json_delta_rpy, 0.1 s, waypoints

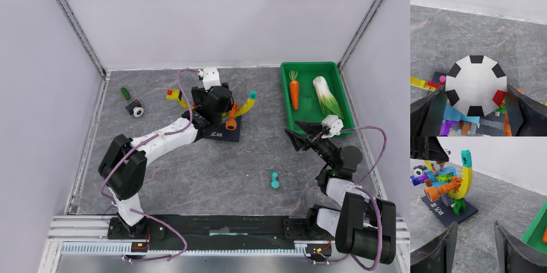R 295 -234 201, 75 64 15, 65 -76 0, 45. L 425 32 198, 94 2 -34, 7 -99 13, 70. Camera -149 24 948, 48 4 -88, 1 -100 -4

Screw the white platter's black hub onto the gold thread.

{"right": {"position": {"x": 0.6, "y": 0.8, "z": 0.3}, "rotation": {"roll": 0.5, "pitch": 0.4, "yaw": -0.4}, "grip": 0.55}, "left": {"position": {"x": -1.5, "y": -0.2, "z": -17.7}, "rotation": {"roll": 1.9, "pitch": 2.3, "yaw": -0.2}, "grip": 0.85}}
